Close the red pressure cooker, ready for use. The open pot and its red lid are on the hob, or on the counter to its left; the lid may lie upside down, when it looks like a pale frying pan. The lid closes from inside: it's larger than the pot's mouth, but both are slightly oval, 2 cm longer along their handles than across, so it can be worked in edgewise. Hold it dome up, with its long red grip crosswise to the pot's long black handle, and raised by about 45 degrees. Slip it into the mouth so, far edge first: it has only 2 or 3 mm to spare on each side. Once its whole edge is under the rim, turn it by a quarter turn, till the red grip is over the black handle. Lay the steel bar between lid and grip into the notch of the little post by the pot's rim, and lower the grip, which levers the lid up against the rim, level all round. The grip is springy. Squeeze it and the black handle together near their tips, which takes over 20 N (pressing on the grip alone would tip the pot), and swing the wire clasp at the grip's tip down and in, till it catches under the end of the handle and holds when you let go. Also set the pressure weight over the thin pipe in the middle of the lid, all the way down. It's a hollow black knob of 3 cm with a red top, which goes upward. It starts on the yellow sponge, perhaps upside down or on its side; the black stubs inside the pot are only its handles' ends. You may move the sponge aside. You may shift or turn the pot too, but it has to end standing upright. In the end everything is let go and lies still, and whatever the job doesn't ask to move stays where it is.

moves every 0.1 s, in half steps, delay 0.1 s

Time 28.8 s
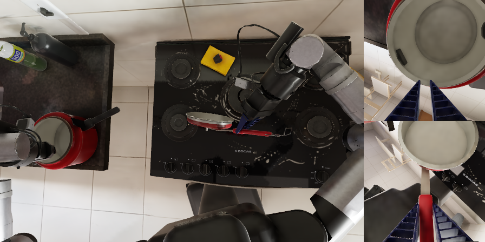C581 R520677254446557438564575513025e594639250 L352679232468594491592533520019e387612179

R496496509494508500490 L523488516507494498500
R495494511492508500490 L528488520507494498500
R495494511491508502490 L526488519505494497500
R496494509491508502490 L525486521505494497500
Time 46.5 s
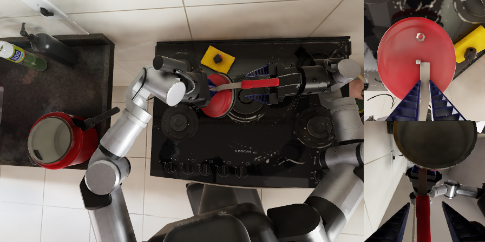C581 R526677291401492493505521402062e596671236 L503697292545588512483495598018e437632227

R510498503 L499496498499500502490
R516500502 L497494497
R520502501 L494488498501502504490
R520500501 L493484502
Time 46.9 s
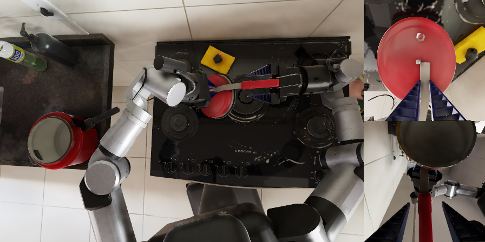C581 R528677291401492493505520402062e596670236 L503697292544589511483496599018e437632227

R520500503 L493482502501500504490
R516500502 L493484502
R514502502 L493484502501500502490
R514502502 L493488502501500502490
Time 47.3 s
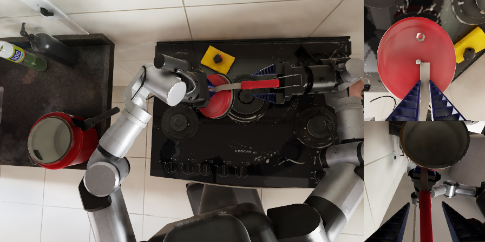C581 R532677291401492493505520402062e596669237 L502695292542590511484495599018e437630227

R512502501 L496488501499500504490
R506502500 L498492501
R506504500 L499490504
R508504500 L496490501
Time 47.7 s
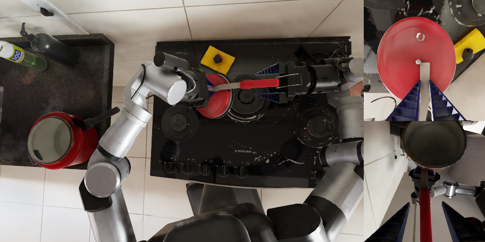C581 R533677292401491494505521402062e596669237 L501694292540591511484496599018e438629227

R508504500 L498488501501500502490
R509502498 L498486501
R509504498 L498486501
R510504501 L496488501501500502490
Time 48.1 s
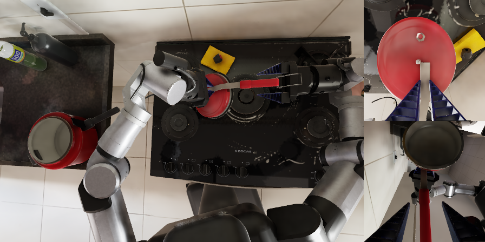C581 R536677292401491494505521402062e595669238 L500693292539591511484495599018e438628227

R510504501 L496488501
R508504500 L496488499499500502490
R508504500 L494490500
R509504498 L495488503501500502490
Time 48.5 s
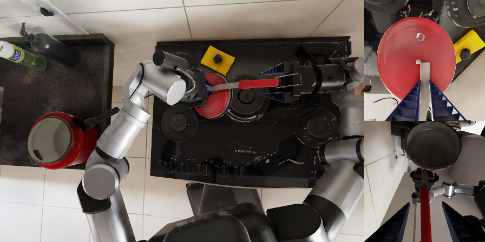C581 R538677292401492494505521402062e594668239 L499691291538592511484495599018e438627227

R504504499 L499490502
L499492502
hold
R499502498
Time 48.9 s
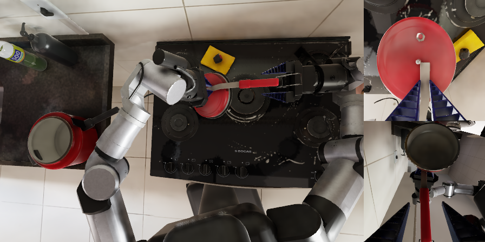C581 R539678292401492494504521402062e594668240 L499690291537592511484495599018e438626227

R499502498
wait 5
L494490498
L488480497500498500490
L486474496
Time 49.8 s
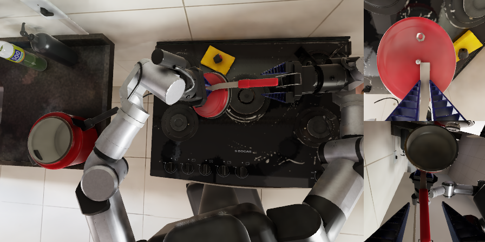C581 R538678292401492493505521402062e594668240 L497688291537592511483495598018e438625226

L491472496
L488472497498498499490
L488472497
L488474499
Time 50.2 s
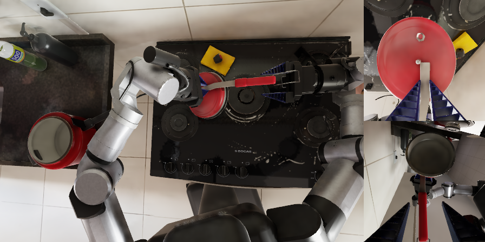C581 R538678292401492493505521402062e594668240 L495684291536592511482495598018e436623225

L492480498
L488484497500496500490
L481486495500492500490
L477486494500492500490
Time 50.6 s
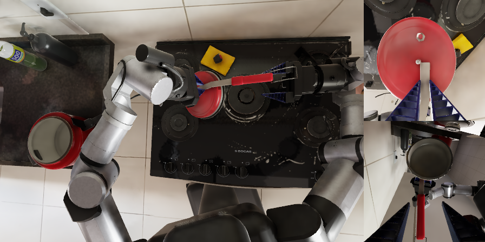C581 R538678292401492493505521402062e594668240 L492680290536592512479496598018e433620224

L476486496500492500490
L478486496498492499490
L478486496498492499490
L477486494498492499490
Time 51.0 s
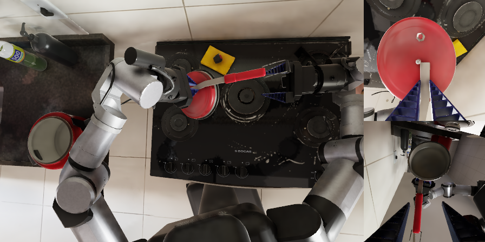C581 R538678292401492493505521402062e594668240 L487677290536593513473497596018e429618222

L483490495
L481492493499494502490
L479492492498492501490
L474490495500490500490e475502491
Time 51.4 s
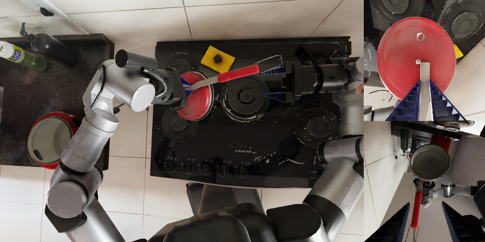C581 R538678292401492493505521402062e594668240 L482674288534593514467498594018e424616220

L475490493498490499490e473504491
L477490492498492499490
L477490494498490499490
L474490495498490499490
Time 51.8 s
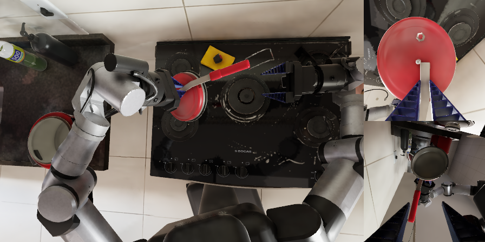C581 R538678292401492493505521402062e594668240 L476672287533593516459499591018e420616218

L485494496
R489496501503500503500 L485496494500494500490
R477494500507500504500 L481494493500492500490
R472490503510502503500 L474492495500490500490
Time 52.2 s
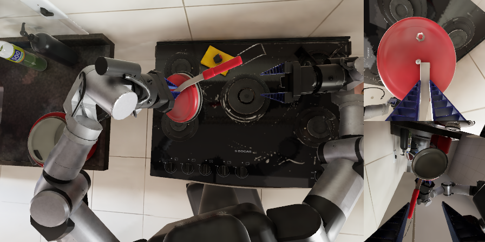C581 R537678292401491493505522403062e594668240 L472671286532593517455499589018e417615216

R474486504510502503500 L474492495500490500490
R476486504509502504500 L474492495500490500490
R474486504509502504500 L476490496498490499490
R474488504508502502500 L476490496498490501490
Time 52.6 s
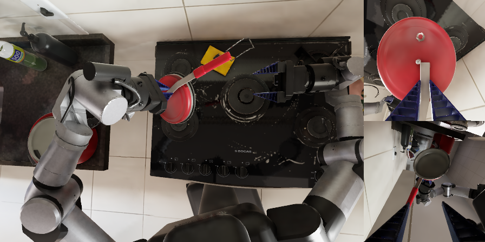C581 R531676292401490493504528404062e594670238 L467669285531593519448500586018e413613214

R485490502506502502500 L484494498
R484490504505502503500 L482496497500496500490
R478490505507502504500 L479494494500492500490
R474488504510502503500 L473494493500490500490
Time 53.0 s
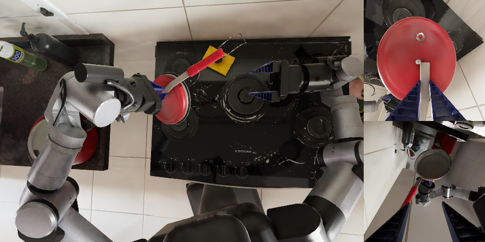C581 R527675292401489494502532405062e594671237 L462667285529594520444501583018e411612212

R474486504510502503500 L475494493500492500490
R474488504507502504500 L474492495500490500490
R474488504507502504500 L474494495499490502490
R476488504510502503500 L474492495499490502490e486506492
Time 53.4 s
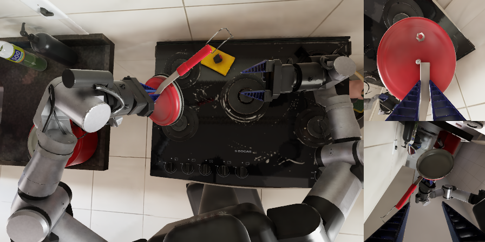C581 R521673293401487494501539408062e594672237 L456666283527594522437501578018e407611208

R484490504508502502500 L483496495500494500490e489508495
R482490504506502502500 L485496494499494498490
R478490505508504502500 L479494494498492499490
R475488502510504503500 L472494495499490502490
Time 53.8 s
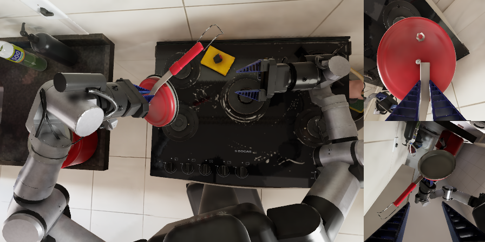C581 R516671293401486494499544410062e593673237 L451665282526594522432501574018e405612206

R475488502508502502500 L474492495500490500490
R475488502508502502500 L475494493500490500490
R474488504510502503500 L473494493499490502490
R474488504509502504500 L475494493499492502490
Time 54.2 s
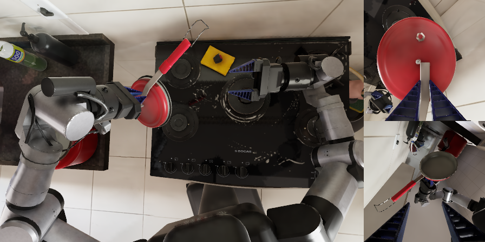C581 R511670293401485495497549413062e592674237 L446663281524594524427501568018e403611204

R482488504505502503500 L483494495500494500490
R481490501506502502540 L481496495500492500490
R479490503508504500540 L477496494499492502490
R475488500508504502529 L472494495499492502490
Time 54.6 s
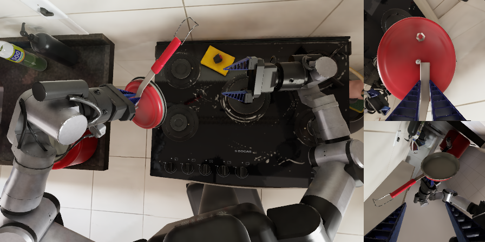C581 R507668293401484495496552415084e591675237 L442662280522594525423501564018e401610201

R475488500508504502510 L473492493500490500490
R475490500508504500500 L473494493500490500490
R475490500510504501500 L475494493499490502490
R476490498510502503500 L475494493499490502490
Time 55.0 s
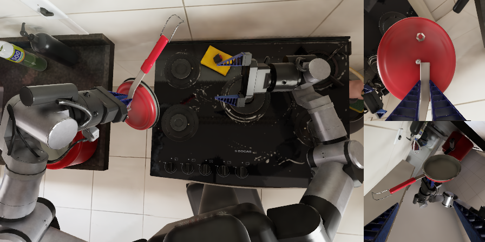C581 R502667292401484497494557418103e590676236 L436661279520594526419501558018e399609199

R482492499506502502500 L481494495500494500490e491506494
R482490499506504502500 L479496494500494500490e491508494
R478490498508504502500 L477496494500492500490
R476492498508504500500 L473494493499490502490
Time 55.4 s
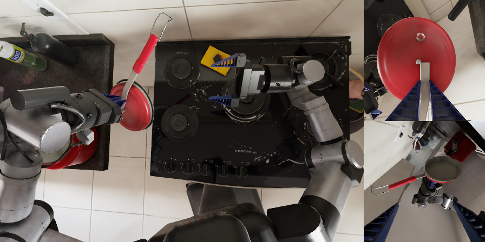C581 R498666292401483498492561421103e589678236 L431659278518595527416501554018e397610197

R476490498508504500500 L475494493500490500490
R474490495508504500500 L473494493500490500490
R474492495506504500500 L471494492499490502490
R474494495506504500500 L473494493499490502490
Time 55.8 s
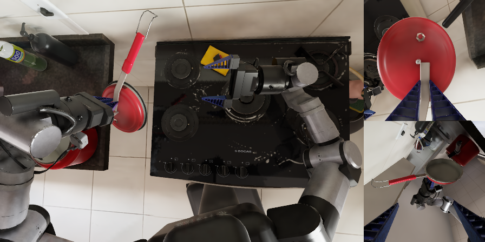C581 R492664291401484500489566425103e588679235 L425658276515595528411501546018e395609194

R481496495506502502500e489512495 L481494495500492500490
R481496495506504502500e489514495 L479496494500494500490
R480490497506506500500 L477496494500492500490
R477490494508504500500 L473494493500490500490
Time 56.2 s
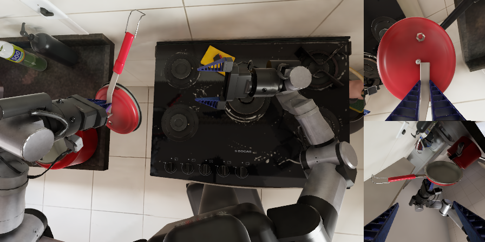C581 R488664290401484501488569428103e586681235 L421657275514595529409501542018e394609192

R477492494508504500500 L473494491499490502490
R475494493506504500500 L471492490501490502490
R475492491506504500500 L473494493502490501490
R475494491508506500500 L473494493500490500490
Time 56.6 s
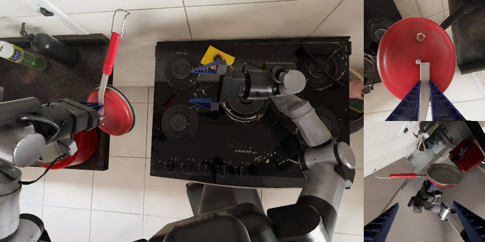C581 R482662288401484503486573433103e586682234 L415655273511595530406500534018e393608188

R481496495506504500500 L481496495500492500490
R481496493504504499500 L479494494500492500490
R477494494506506500500 L475494491502492501490
R474494489506504500500 L471492490501490502490
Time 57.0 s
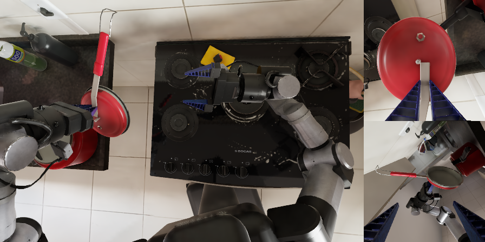C581 R478661287401484506484576437103e585683233 L411654271509595530404500529018e392608186

R476494490506504500500 L473494491499490502490
R476494490508506500500 L475494491500490500490
R476494490508506500500 L471492492502490501490
R476496490507504498500 L471492490502490501490
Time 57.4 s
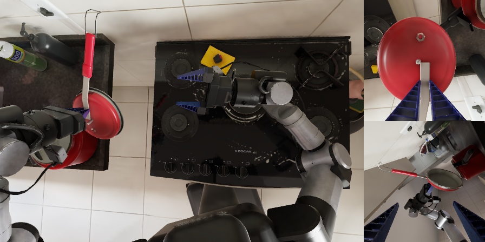C581 R473660285402484509482579442103e584684233 L405653269507595531402500522018e391608184

R481496493504504499500 L479494492500492500490
R481494493504504499500 L479496492500492500490
R477494492506504500500 L477494492500492500490
R476494490507502498500 L471494490502490501490
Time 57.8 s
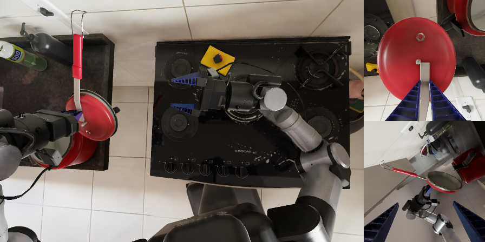C581 R468660283402485511481582446103e583685233 L400651267505595532401500515018e390607181

R473494491509502498500 L473494491502490501490
R475494491509504498500e489504503 L473494491502490501490
R475494491506504500500 L473494491500490500490
R476492490506502500500 L471492490499490502490
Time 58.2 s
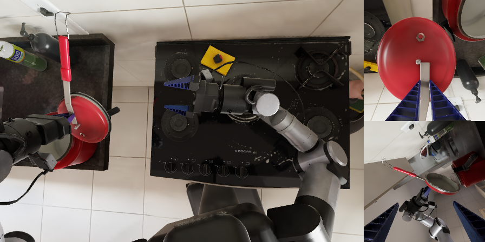C581 R463659281402486513481585452103e582685234 L394650265502594533400500507018e389607178

R479494492506502500500 L479494492500492500490
R479494492506502500500 L479496492502492501490
R477496492506502500500 L475496491502490501490
R474494489507502498500 L473496491500490500490
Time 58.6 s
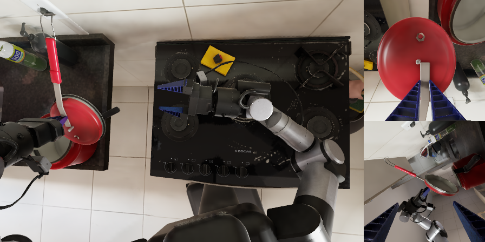C581 R459659280402486514481588456103e580685234 L390649263500594533400500502018e389607177

R473496491507502498500 L473496493500490500490
R473494491509502498500 L469496492501490502490
R475496491507502498500 L471496490501490502490
R474494489506502500500 L473496491500490500490
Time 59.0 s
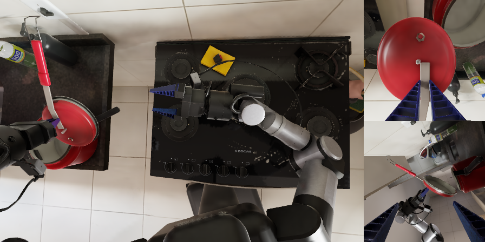C581 R454658278402487514482590461103e579684237 L384648261497594534400499494018e388607175

R481496493506502500500 L481496493500494500490
R481496493506500500500 L477496494502492501490
R477496494507500498500 L475498493502490501490
R473498493507500498500 L471498492499490502490
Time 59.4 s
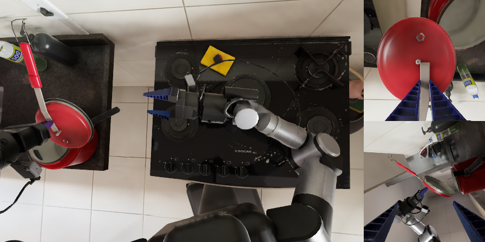C581 R449658275402487514483592466103e577683239 L379647259495594534401499487018e388607173

R475498493507500496500 L471498492499490502490
R475498493507500496500 L471498492502490501490
R475496493509500498500 L471498492502490501490
R475498493509500498500 L471498492499488502490
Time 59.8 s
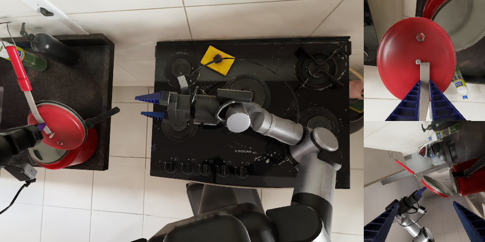C581 R444658274402489513485594471103e575680243 L374647258492594534402499481018e387607172

R482498497 L481500495500492500490
R482498497505500497500 L481500495500494500490
R478500496507500496500 L474502495501492502490
R475500493509500496500 L469502492499490502490
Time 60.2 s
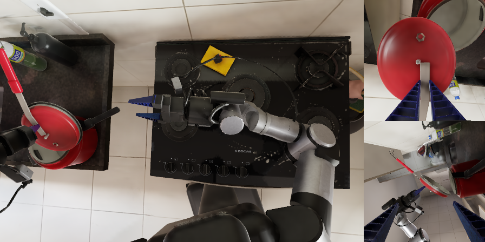C581 R440657272401490512487596475103e572678246 L369647256490594533403498475018e387607172

R474500495507500496500 L471502492499490502490
R474500495507498496500 L471502492499488502490
R474500495509498496500e478490513 L472502495500488500490
R473500493509498498500 L469502494500490500490
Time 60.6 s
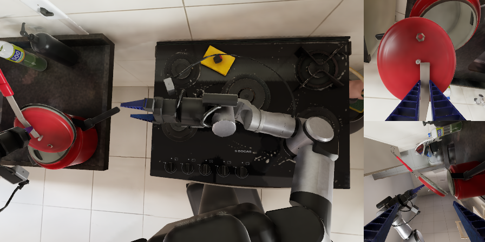C581 R435657270401492511490598481103e569674250 L364647255486594532405497467018e387608171

R483500495 L481504495499494502490
R482500497505500497500e490480516 L481506495499494502490
R476500496507500496500e486470521 L477504494499492502490
R473498493509498496500 L469504494499488502490
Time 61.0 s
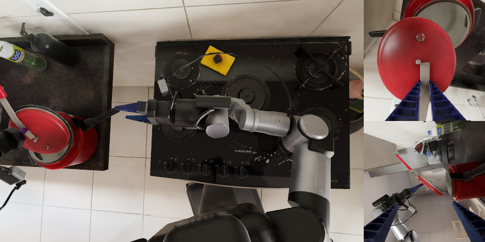C581 R430658269401493510492599485103e565672252 L359647253484594531407497462018e387608171

R474502495509498496500 L470504494499488502490
R474500495507498496500 L470506494499490502490
R474498495507498496500 L472506495502490501490
R476496496507498496500 L474504495502490501490
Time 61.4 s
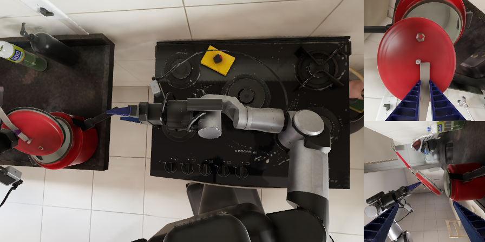C581 R424658267400496507495600492103e561668255 L353648252481593530411496454018e387608171

R482498497505498497500 L479504494499494502490
R484500498505498497500 L482506497499496502490
R482502497505498497500 L486510498499496502490
R482500497507500498500 L488510499
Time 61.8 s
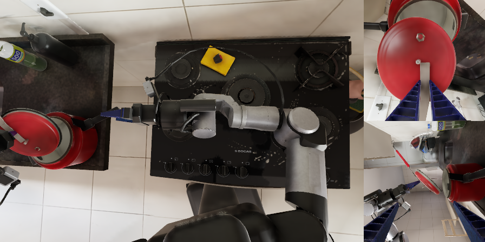C581 R420658265400498505497600496103e557666256 L349648251479593530413496450018e387608171

R484500498 L488510499500496500490
R486498496502498499500 L488508499
R488498499502498499500 L490508499499496502490
R489498501504500499500 L492508500
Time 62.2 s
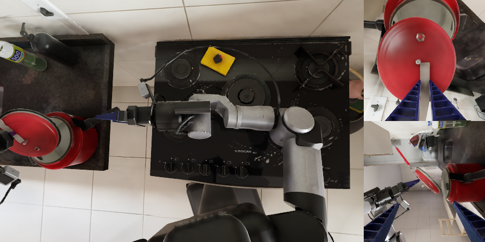C581 R417658264400499504499600499103e554665257 L347650250478593529415496448018e386609171

R490498499504500499500 L492508498
R490498499 L492506498500498500490
R492500500502500499500 L494506500
R492500500 L494506500500496500490
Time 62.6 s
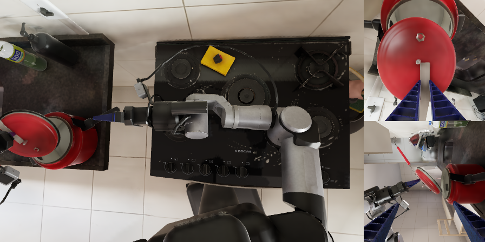C581 R416658264400499504499600501103e553665257 L346651250477593529415496447018e386609171

R490498499502500499500 L494508500
R490498499503500497500 L492508500
R489498501 L492506500499498502490
R491494502502500501500 L492506500
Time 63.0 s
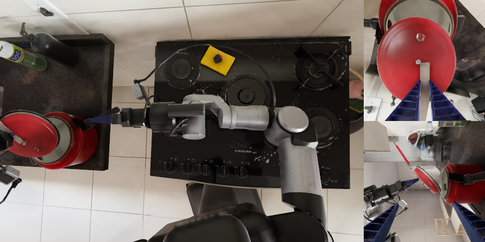C581 R414659263400501503501600503103e551664257 L345652249477593528416496445018e386609171

R491496502504498499500 L492506500
R492498500 L494508500499498502490
R495498505 L496504501
R499498504
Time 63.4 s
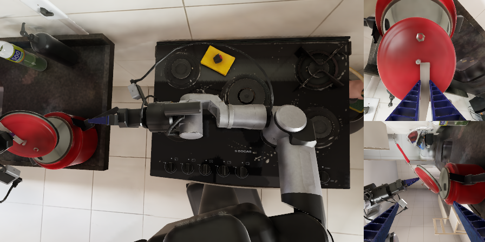C581 R412658263400502502502600505103e549663258 L344653249476593528417495444018e386610171

R499498504
R499498504
R499498504
R499498502
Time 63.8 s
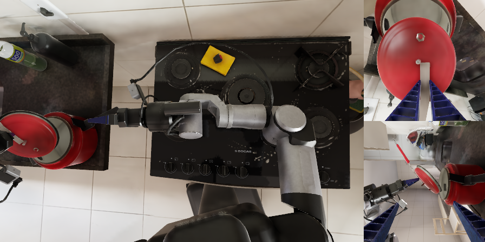C581 R412658263400502502502600505103e549663258 L343653249476593528417495444018e386610171

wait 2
L500506500
L501508498
L501510496
L501510498
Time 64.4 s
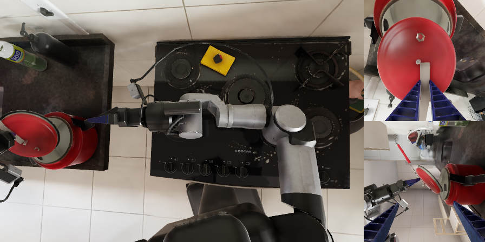C581 R412658263400502502502600505103e549663258 L343654249475593528417494444018e386610171

L501510498
L501510496
L501510496
L501510496
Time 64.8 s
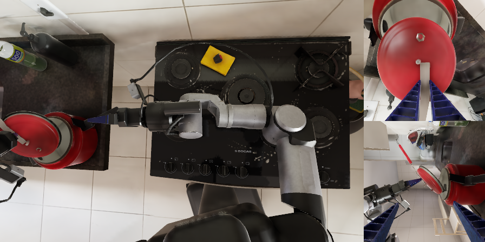C581 R412658263400502502502600505103e549663258 L344656249475593528417494444018e385610169

L501510498
L501510496
L501510496501502498490
L501510496
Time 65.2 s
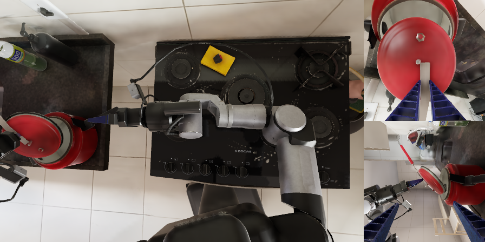C581 R412658263400502502502600505103e549663258 L344658248476593528417495445018e385611168

L501508498
L501508498
L501510496
L501510496
